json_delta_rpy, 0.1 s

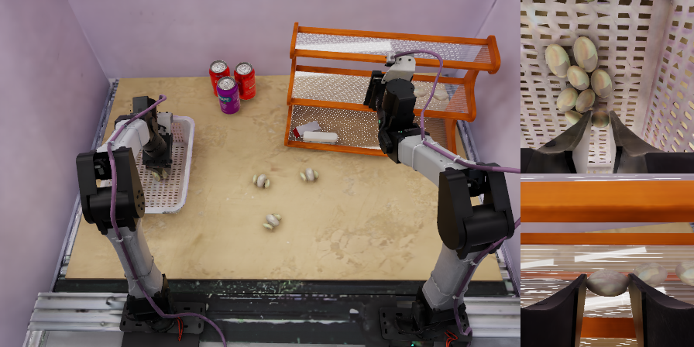R 555 -234 207, 98 -9 -16, -9 -100 -2, 42. L 401 362 32, 27 1 -96, 4 -100 0, 18. Camera -158 29 963, 51 5 -86, 3 -100 -4

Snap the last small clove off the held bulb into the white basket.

{"right": {"position": {"x": 7.8, "y": -0.9, "z": -4.1}, "rotation": {"roll": 0.1, "pitch": -0.1, "yaw": 0.0}, "grip": 0.00}, "left": {"position": {"x": -0.4, "y": -1.7, "z": 8.0}, "rotation": {"roll": 0.1, "pitch": 0.0, "yaw": 0.2}, "grip": 0.41}}
